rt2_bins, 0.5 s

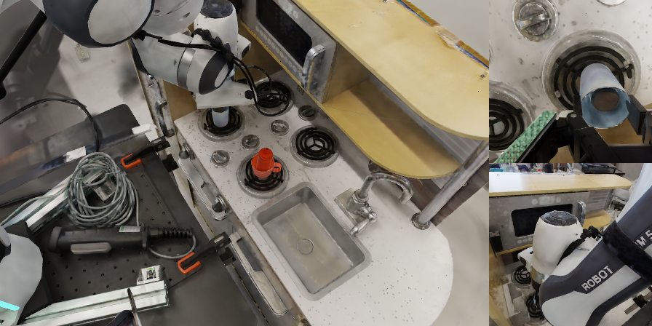R 544 242 79, 3 11 -99, -93 36 2, 48. Camera 266 -373 883, 26 46 -85, 87 -50 0

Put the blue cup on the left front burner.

0 128 128 128 128 128 129 232
